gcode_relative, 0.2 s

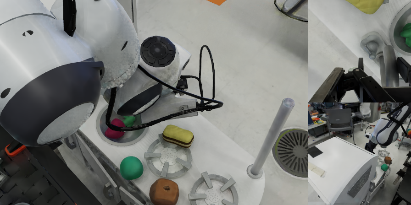R 664 104 134, 24 23 -94, -83 55 -8, 55. Camera 257 -328 1017, 36 41 -84, 75 -66 0

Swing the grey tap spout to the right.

G91 G1 X10.5 Y-2.0 Z0.2 A-0.7 B-0.8 C3.1 S55.5
